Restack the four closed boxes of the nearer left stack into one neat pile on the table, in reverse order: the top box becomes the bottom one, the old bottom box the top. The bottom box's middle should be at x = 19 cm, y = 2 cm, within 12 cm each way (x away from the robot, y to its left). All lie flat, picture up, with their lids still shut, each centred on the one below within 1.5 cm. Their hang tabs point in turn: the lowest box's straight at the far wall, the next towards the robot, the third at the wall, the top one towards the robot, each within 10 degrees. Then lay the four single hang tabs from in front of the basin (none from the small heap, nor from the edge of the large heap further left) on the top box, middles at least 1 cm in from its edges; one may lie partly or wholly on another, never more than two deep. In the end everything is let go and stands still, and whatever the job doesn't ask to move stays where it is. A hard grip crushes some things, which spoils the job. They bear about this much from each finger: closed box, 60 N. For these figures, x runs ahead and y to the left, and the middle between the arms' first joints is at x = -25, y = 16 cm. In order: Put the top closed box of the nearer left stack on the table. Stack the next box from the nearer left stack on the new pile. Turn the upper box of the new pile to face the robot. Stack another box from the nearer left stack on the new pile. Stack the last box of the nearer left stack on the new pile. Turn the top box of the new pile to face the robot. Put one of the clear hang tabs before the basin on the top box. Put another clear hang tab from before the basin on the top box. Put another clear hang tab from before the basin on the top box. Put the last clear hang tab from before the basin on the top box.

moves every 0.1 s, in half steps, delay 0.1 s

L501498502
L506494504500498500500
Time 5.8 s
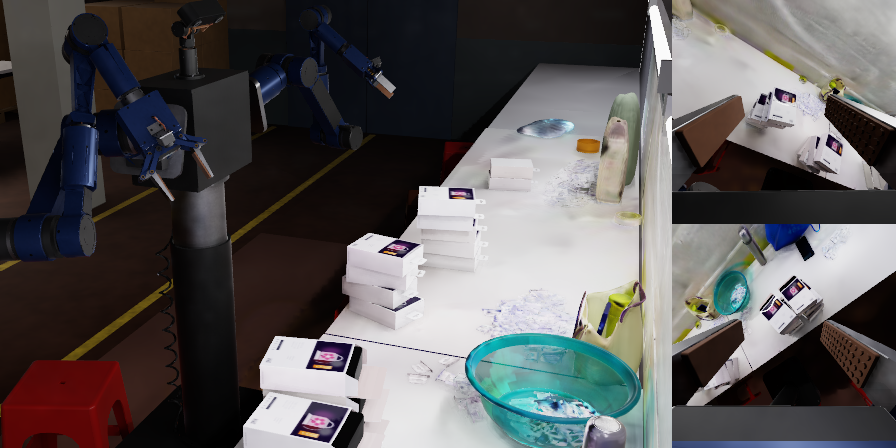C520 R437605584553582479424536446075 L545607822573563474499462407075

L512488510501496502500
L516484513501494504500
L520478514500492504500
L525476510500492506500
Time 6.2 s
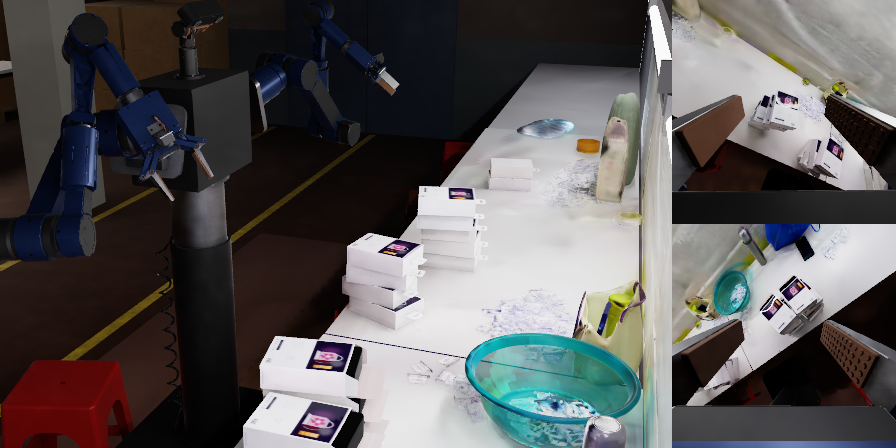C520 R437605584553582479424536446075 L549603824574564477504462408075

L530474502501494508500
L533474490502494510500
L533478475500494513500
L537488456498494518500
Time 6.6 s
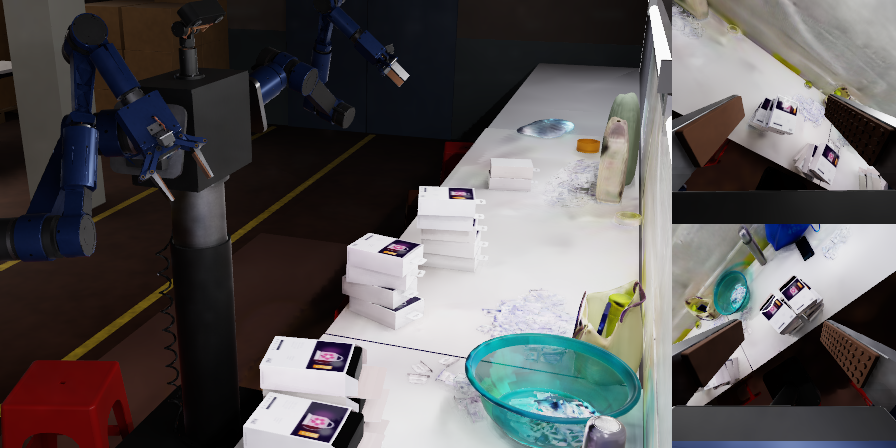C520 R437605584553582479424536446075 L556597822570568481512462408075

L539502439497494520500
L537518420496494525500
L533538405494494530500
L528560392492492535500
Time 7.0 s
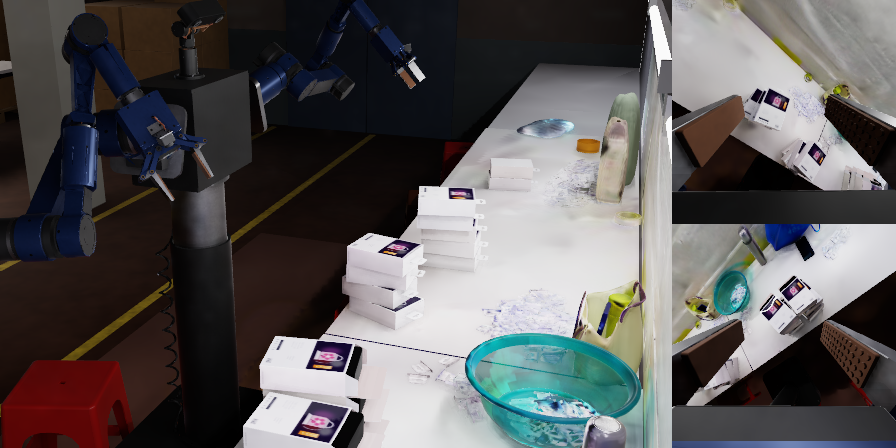C520 R437605584553582479424536446075 L564600805558579480524460411075

L520584382490490538500
L509604375489488540500
L495622376489484545500
L481636379489482547500
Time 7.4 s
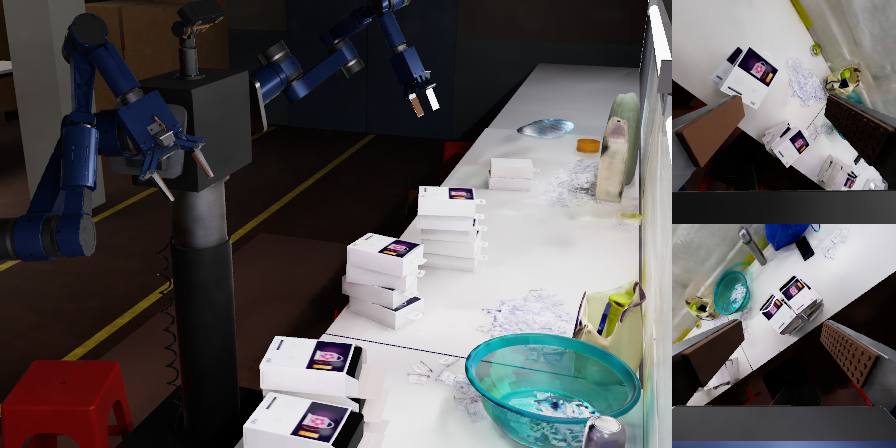C520 R437605584553582479424536446075 L566620778535591477544462419075

L468646386491480546500
L457648394491476546500
L446644405493476545500
L440634418494476543500
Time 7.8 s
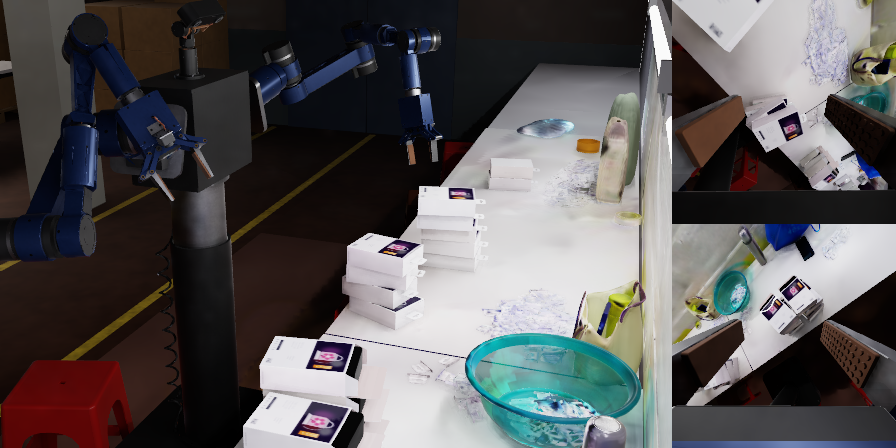C520 R437605584553582479424536446075 L557650755508596473568475431075

L440620430497476537500
L443604444498480530500
L452584456498484524500
L464560471499486520500
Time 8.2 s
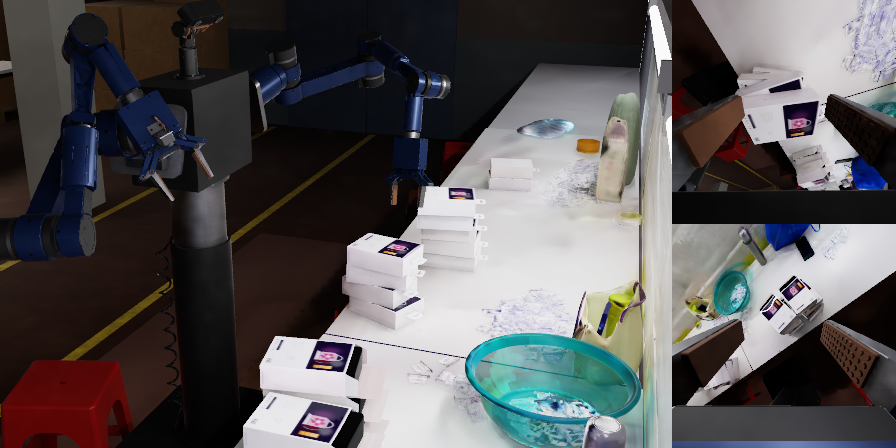C520 R437605584553582479424536446075 L545672742490595471582492443075

L479532484500492511500
L496510495
hold
L504498500
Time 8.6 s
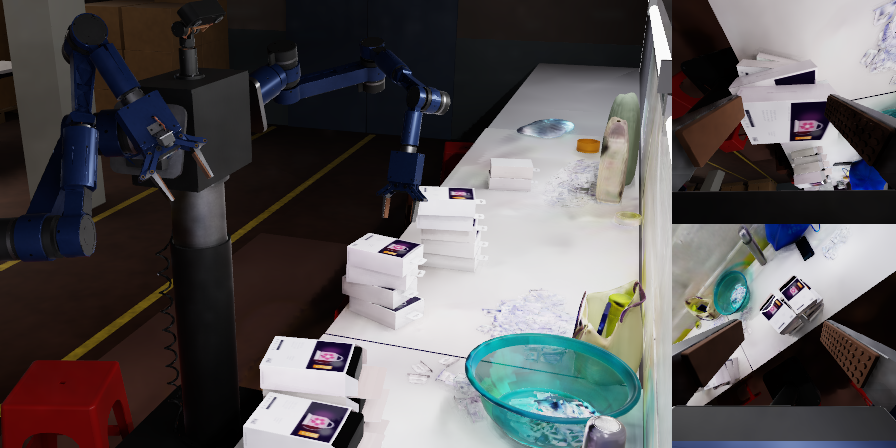C520 R437605584553582479424536446075 L542676740486595471584496446075

hold
L504500500
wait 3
R500498500
R504492500502504499500
R508484499504508499500
R513474500506512500500
R520468503508514499500
R527462505508516499500
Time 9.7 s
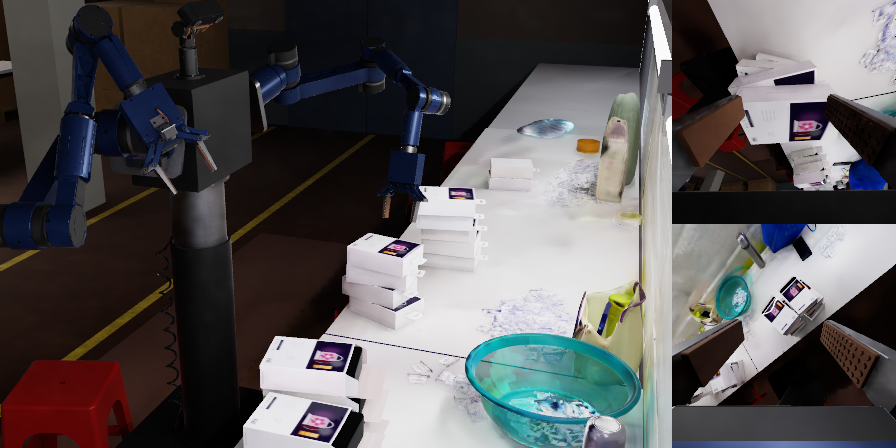C520 R440600585552583479420539454075 L542676740486595471584496446075

R535456508508520499500
R548454514510522498500
R560456523511520500500
R573458531511522500500
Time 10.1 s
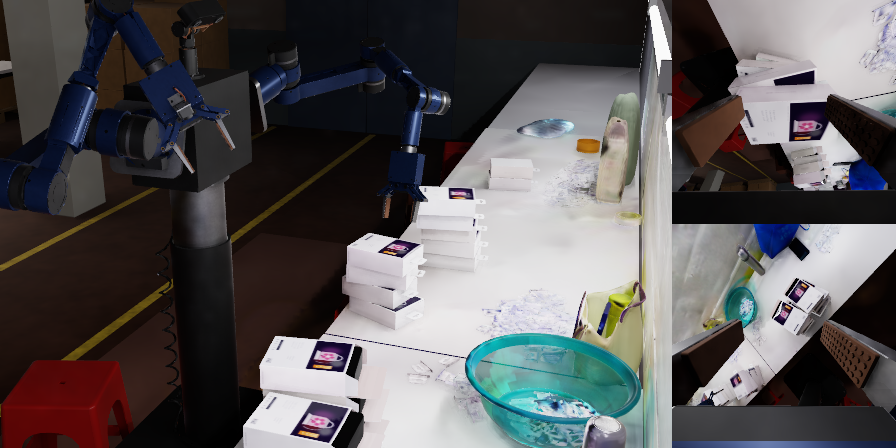C520 R450590588550584478415544471075 L542676740486595471584496446075

R587464540513522500500
R600476551513520501500
R611492563513520501500
R622510576516520503500
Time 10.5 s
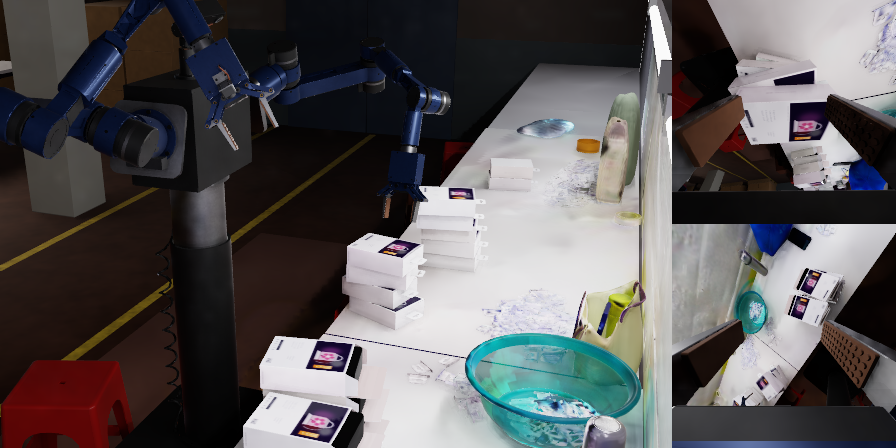C520 R472584599548585480412547491075 L542676740486595471584496446075

R627530589517518505500
R629552601519518506500
R627576613520516508500
R620598622521516509500
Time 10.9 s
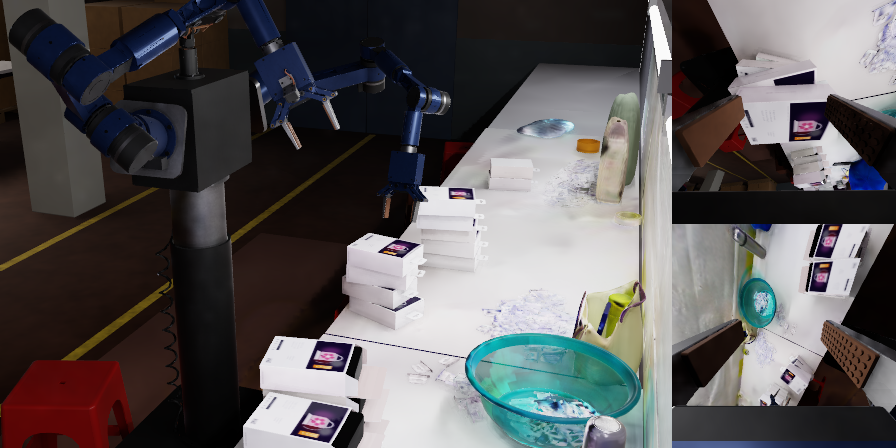C520 R500593620544589487411545512075 L542676740486595471584496446075

R608618631523514511500
R592634639524514513500
R574646641525514514500
R553652644525512514500
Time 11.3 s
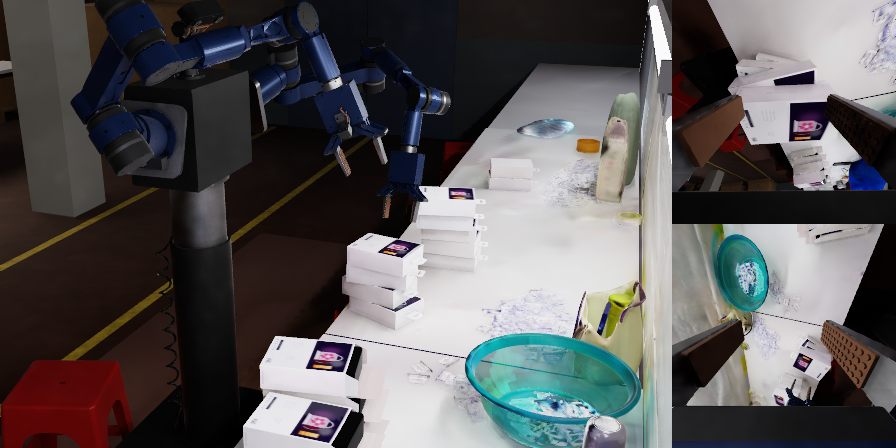C520 R521620649536593500411534530075 L542676740486595471584496446075

R534654643525512516500
R516648641525512516500
R499638635523512517500
R486626624521510516500
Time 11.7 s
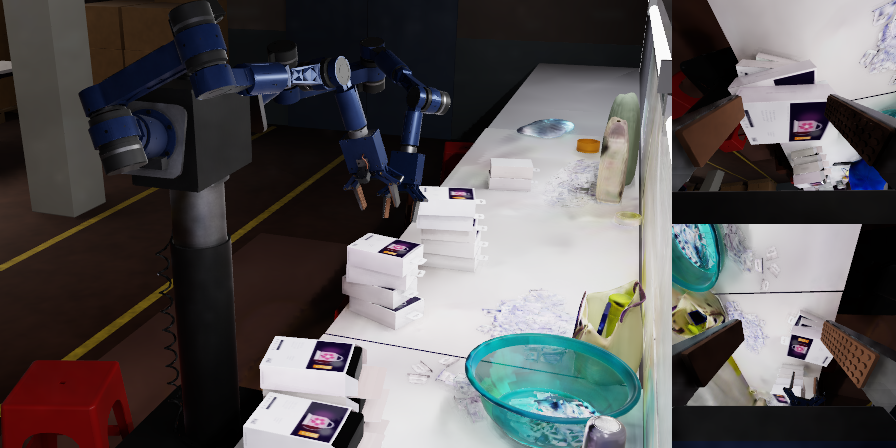C520 R526650679526595515412518544075 L542676740486595471584496446075

R480610612520510514500
R473590595518508513500
R475570575513506512500
R480550554510506509500
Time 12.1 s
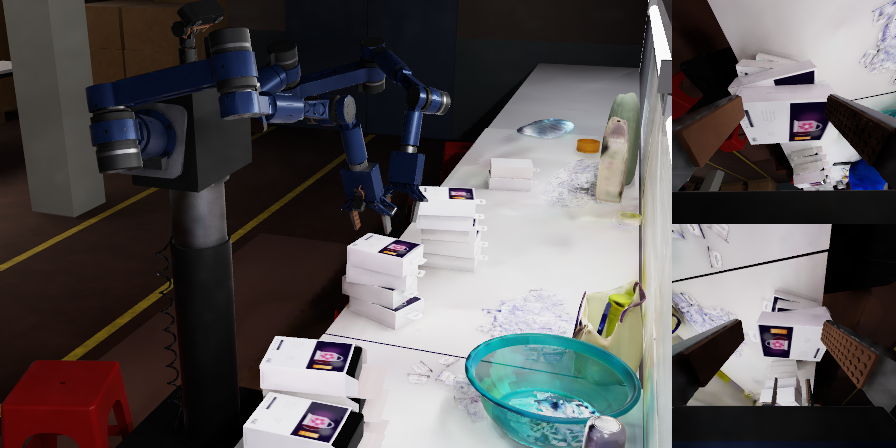C520 R522669699519595525414503551075 L542676740486595471584496446075

R487528533506504504500
R494510513
R499502503
hold
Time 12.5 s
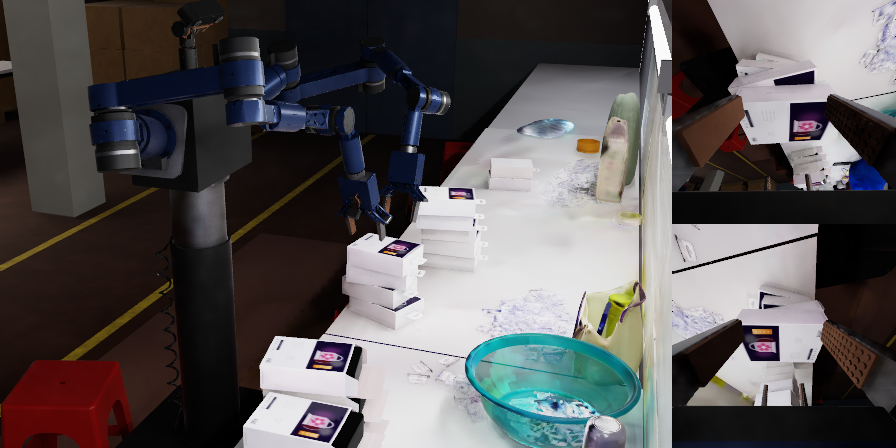C520 R521672703518595527415501553075 L542676740486595471584496446075

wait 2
R501512502500500500460 L500510500500500500495
R501524502500500500460 L502522499500500500495
R500528500501500502460 L502528499
R500528500501500502460 L500528500
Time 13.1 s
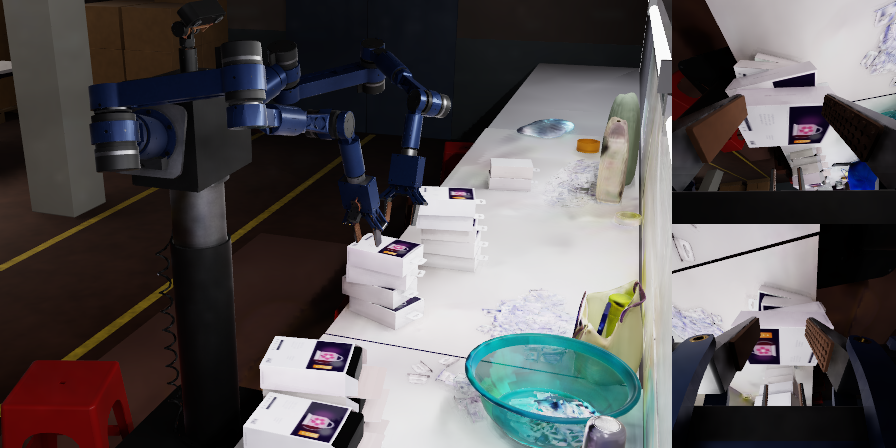C520 R521676703517595528415500553030 L543680740486594470585496447070

R501528502500500500470 L500528500
R499528503500500500484 L499528498
R499528503 L499528498
R501528502 L499526498
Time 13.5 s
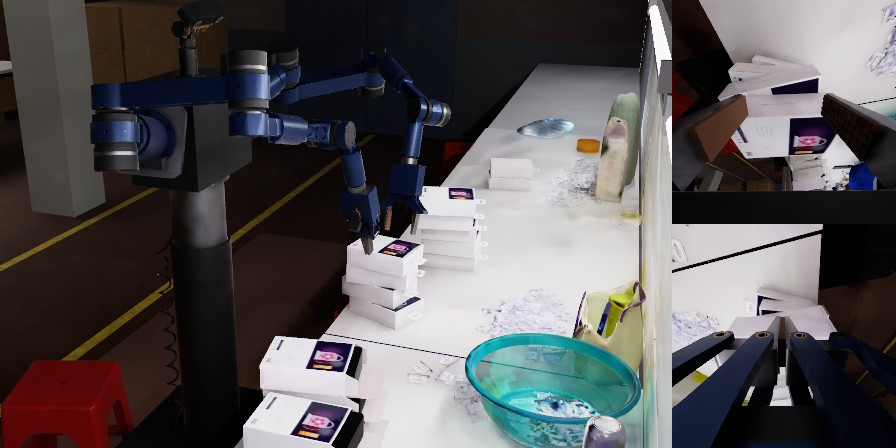C520 R521682703518595528415500553000 L543686739486594470585496447070

R501516502 L499516498
R501514502 L499514498
R501518504 L499518498
R500518504 L499518498
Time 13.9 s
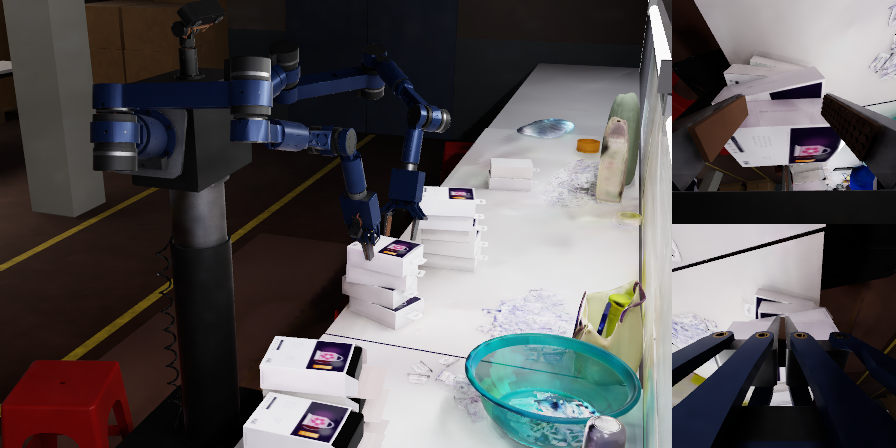C520 R522686704517595528415500553000 L543689739486594470585496447070

R502516506 L498514494
R505514507 L495514493
R503512508 L495512493
R502508506 L496508495
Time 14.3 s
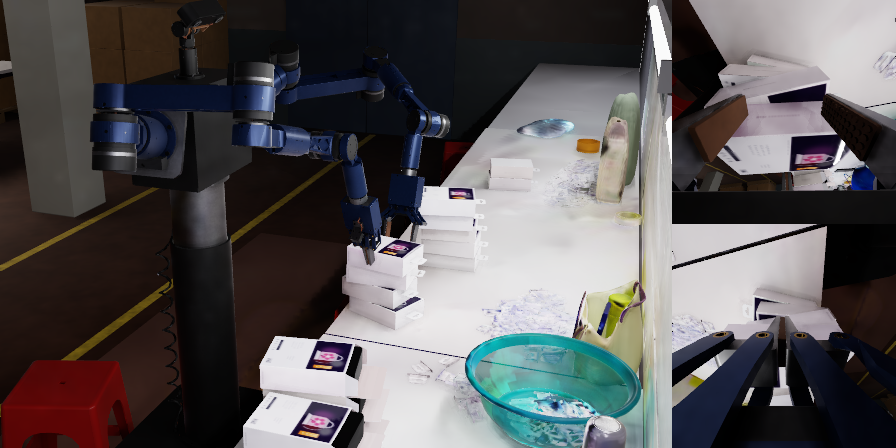C520 R522689705517595528416500554000 L542692738486594470584496446070

R503504508 L497504492
R505502509 L495502491
R505500509 L495500491
R505498509 L495498493
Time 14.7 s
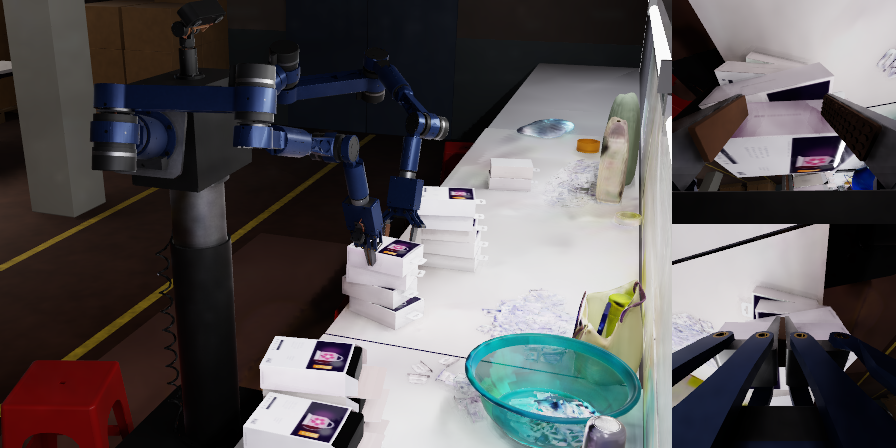C520 R523689706517595528415500553000 L541693736486594470584496446070

R503500508 L496498495
R502500506 L496498495
R502498506 L495498493
R503496508 L497498492
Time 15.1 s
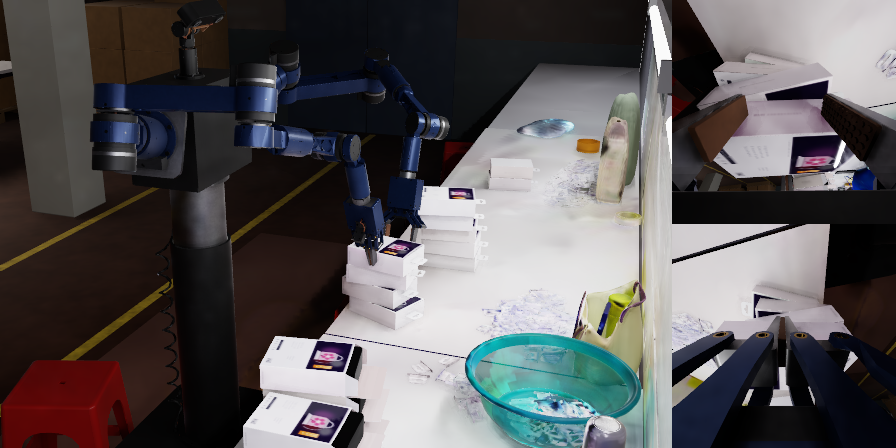C520 R524689707517595527416500554000 L542693736487595471584496446070

R502498506 L498498494
R500496504 L497496497
R502492506 L496492495
R502486506 L496486495
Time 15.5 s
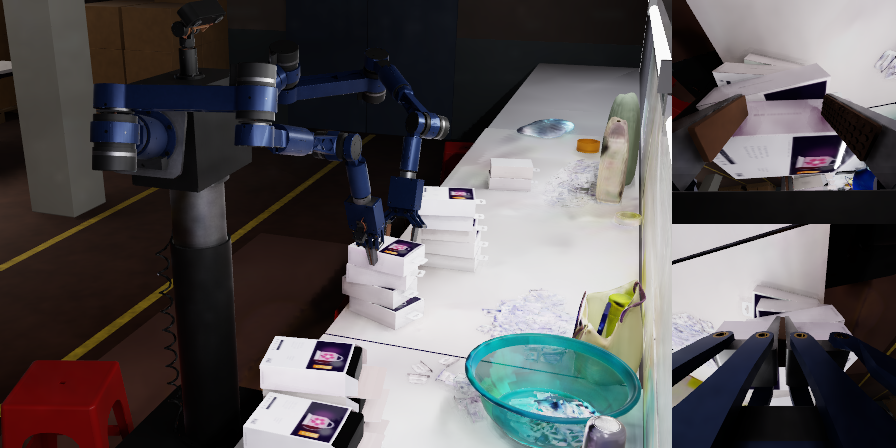C520 R524689707517595526416500554000 L542692736487595472584495446070

R500482504 L497480497
R500488504 L497488497
R501494504 L498496494
L496498495
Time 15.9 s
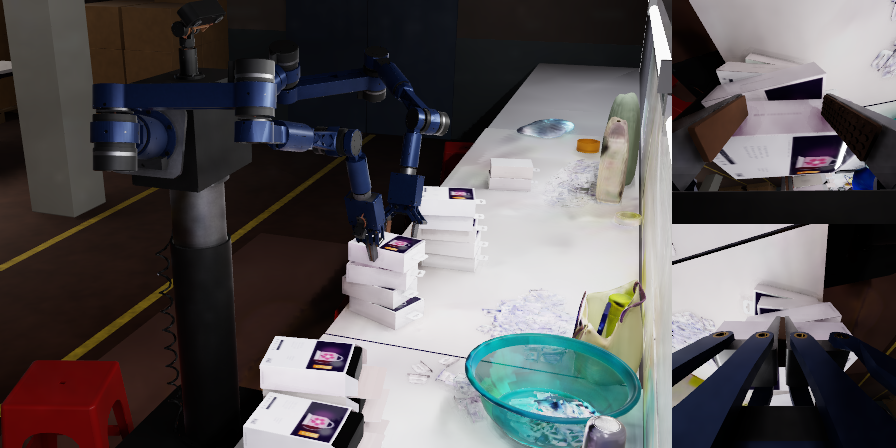C520 R524687707517595526416500554000 L542690736487595472584495446070

L497498497
L497498497
L496498495
L496498495
L497500497
L497500497
L496498495
L496498495
L497498497
L497498497
L496500495
R495498491 L491498486499496503500
R489496483500498500500 L485494476
R490494478 L481494473
R490496478500496500500 L483496470500496500500
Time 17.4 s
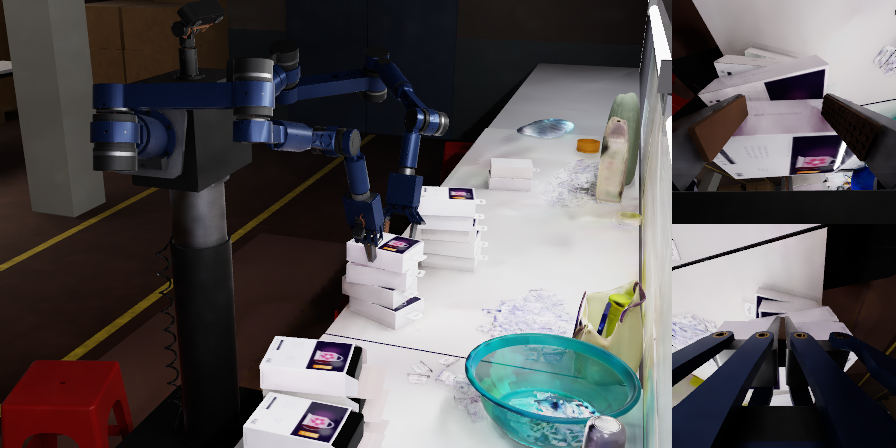C520 R523686704517595526415500553000 L540690733487595471585496447070

R489496476 L482496468
R490496478498498501500 L481496471
R490496478 L481496471498496501500
R488498479500496500500 L483496470
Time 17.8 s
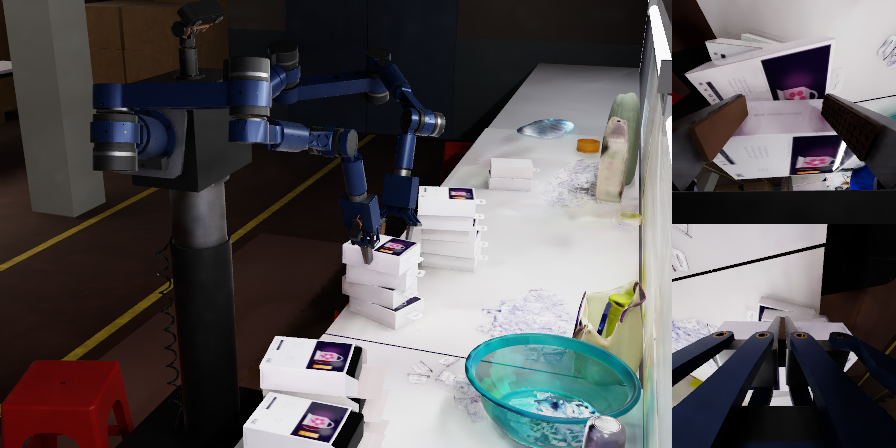C520 R520685698516595525414500552000 L537689728488595471586495449070

R490498478 L481496471501496502500
R489498476500496500500 L481498471501494502500
R489498476 L480498469
R490498478500496500500 L481498471498496501500
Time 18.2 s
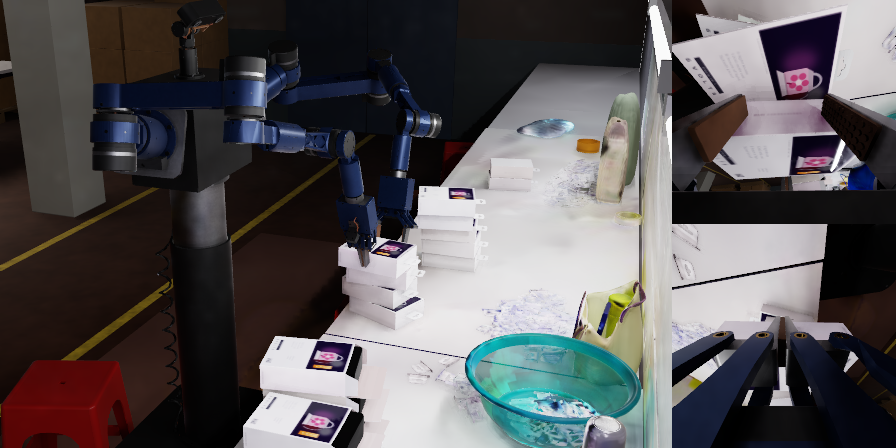C520 R518685693515596525413500550000 L534689723488595471587496451070

R490500478 L483500470
R490500478500496500500 L483500470498494501500
R490502478 L483500470498494501500
R490502478500496500500 L481502471
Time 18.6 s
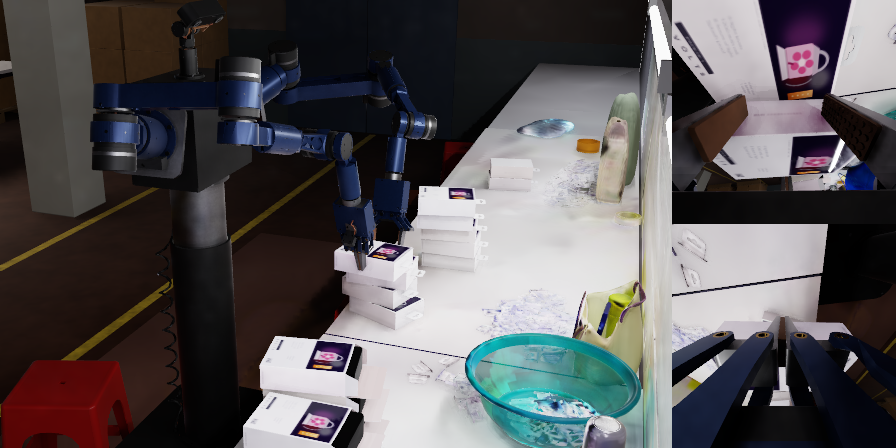C520 R516685688514596525412501547000 L531689718489595470588495453070

R489504476498494501500 L481504471499494503500
R490504478 L481502471499494503500
R490504480500496500500 L481504471
R490506478 L481506471498494501500
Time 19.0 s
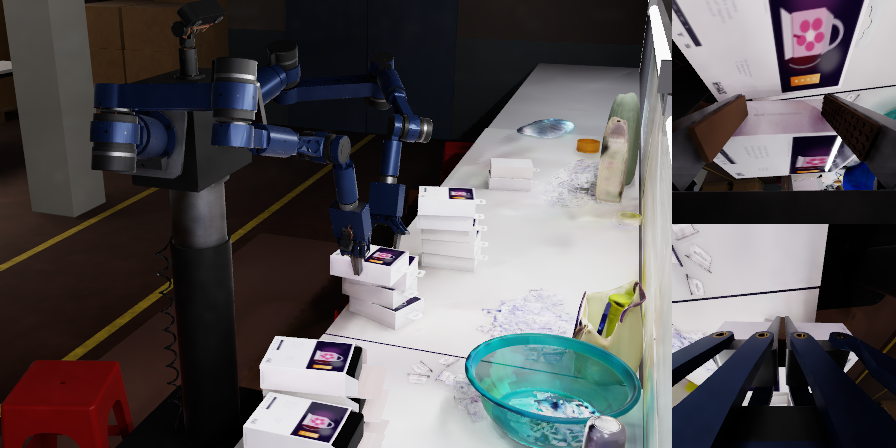C520 R513686682513596524410501544000 L528690714489594469589496455070

R490508478500496500500 L483506472498494501500
R489510481501496502500 L481508473499494503500
R489510481501496502500 L481510473
R490510480500496500500 L483510472498496501500
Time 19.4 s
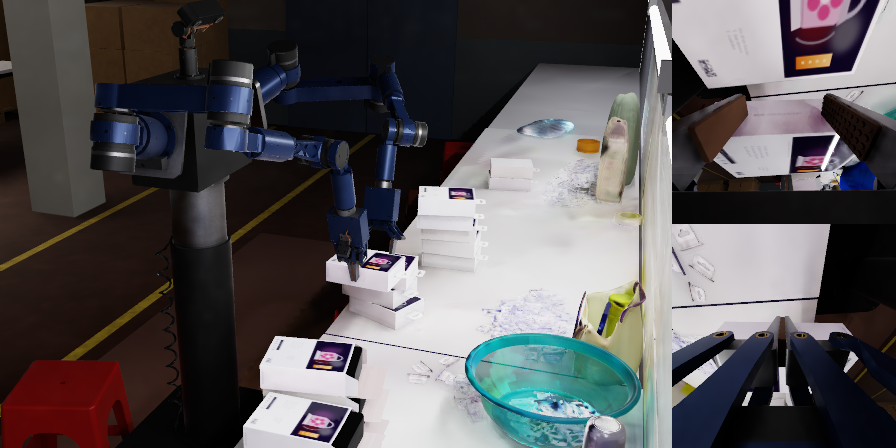C520 R511688677511596524409500542000 L525692709490594468591496458070

R491512482 L483510472498494501500
R489514483502496499500 L482512475
R489514483 L485514476498496501500
R492514484500496500500 L483514477496496501500
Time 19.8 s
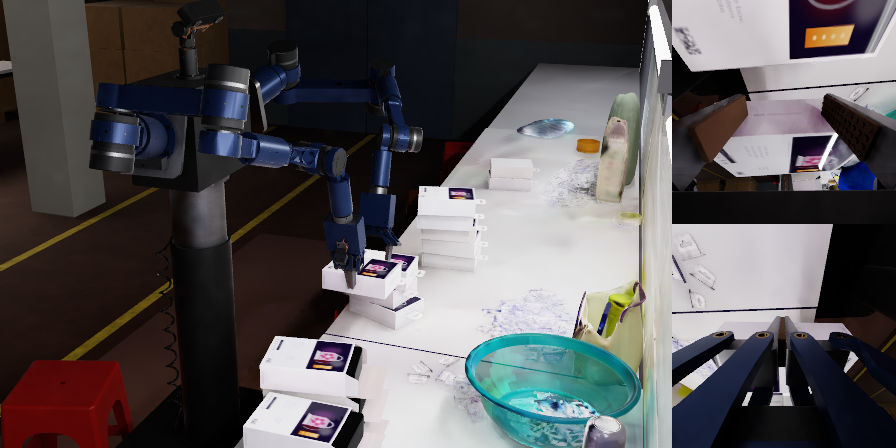C520 R509691673511596525408500540000 L522695704491594467592495461070

R490516485 L483516477497496503500
R491518486500496500500 L485516478499496503500
R491518486 L485518478498496501500
R491520486 L486518480496496501500
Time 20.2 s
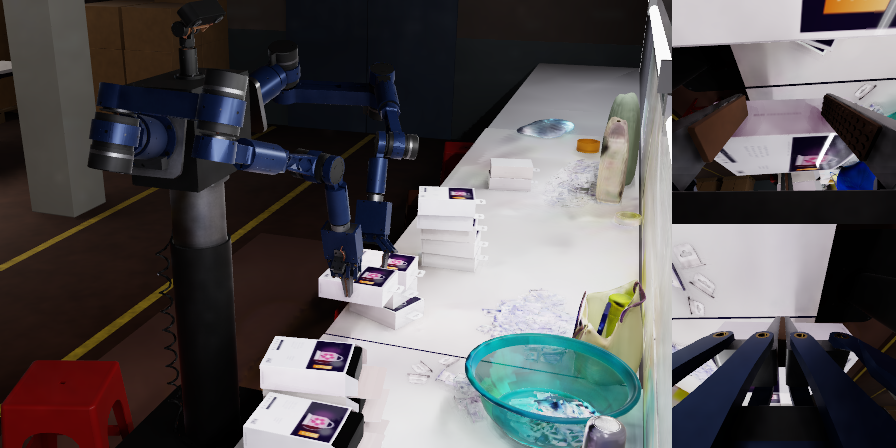C520 R507695669511596524407501537000 L520699701491593465593495463070

R491520486503498501500 L484518480
R490520489 L486520480499496503500
R490520489502498499500 L486520480
R491520488 L487520481496496501500
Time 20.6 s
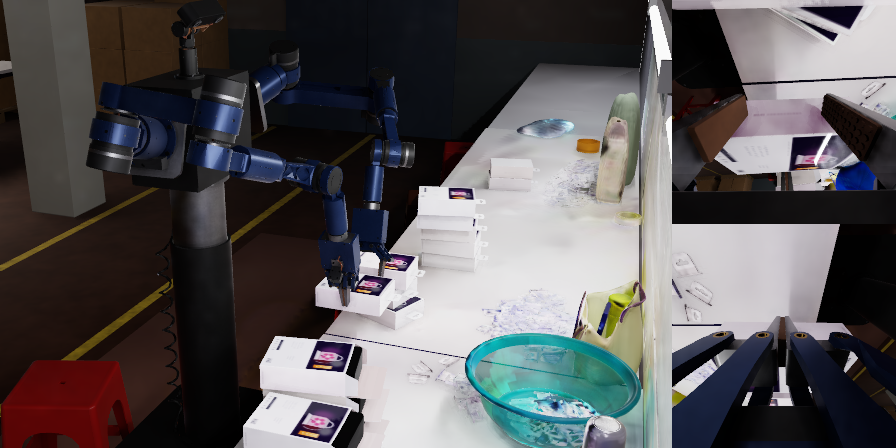C520 R506699665510596525407500537000 L517703697491593464593495464070

R491522488 L487520481
R490522491500498500500 L487522483
R490522491 L487520483499498503500
R490522491 L487520483
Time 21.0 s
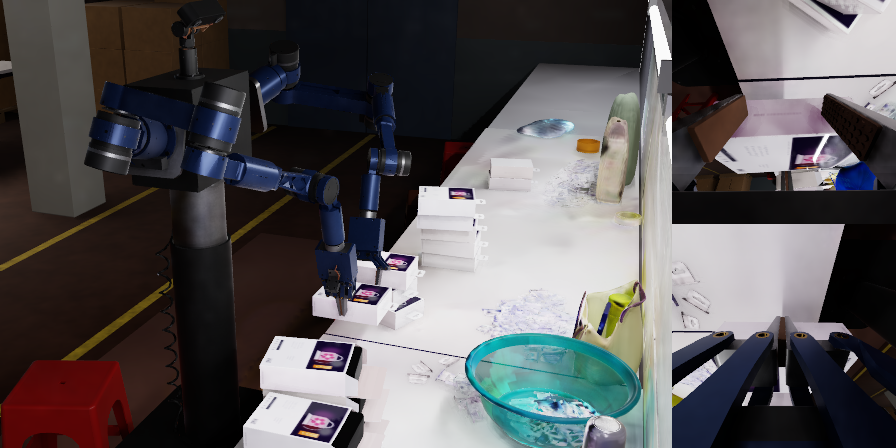C520 R504704662510596525407501535000 L516708694491592462594495465070

R490522491502498499500 L487522483496498501500
R490522491 L487520483
R490522491 L487520483
R490522491503498501500 L487522483499498503500
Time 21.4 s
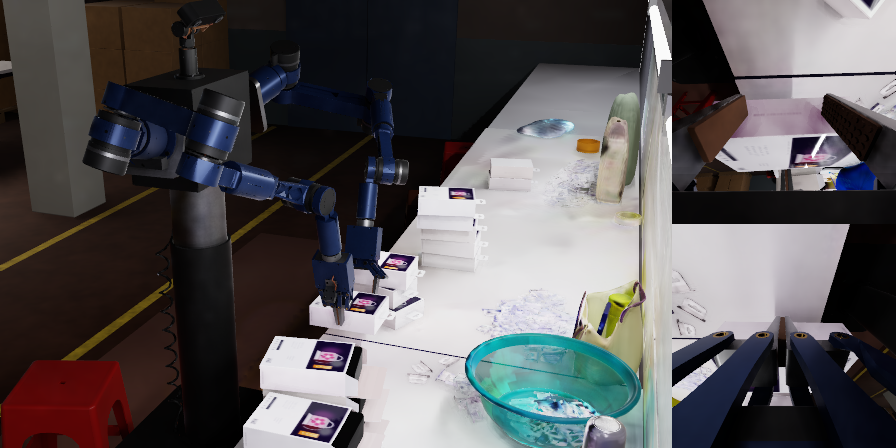C520 R502708659510596525406501535000 L514712692491592461594495465070

R490522491 L487522483
R490522491 L487520483496498501500
R490522491 L487520483
R491522493504500499500 L488522485
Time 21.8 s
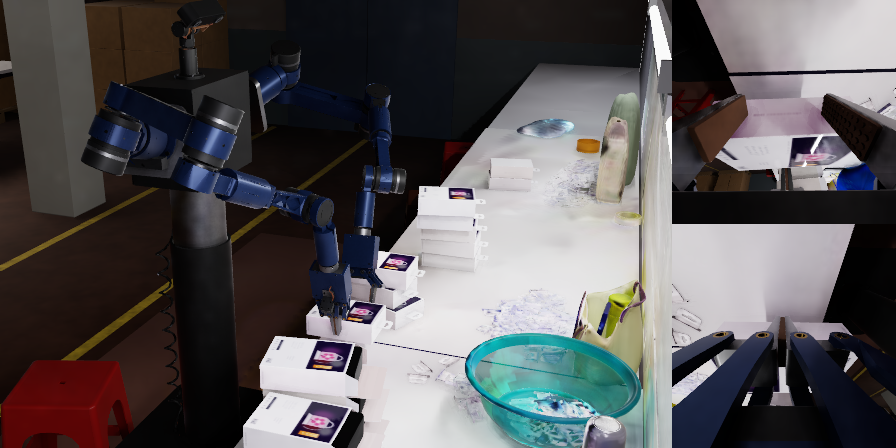C520 R501713656510596526406500534000 L512717689490591459594495466070

R490522491 L487520483
R488522490 L487520483497498503500
R488522492 L487520483
R490522491 L488522485
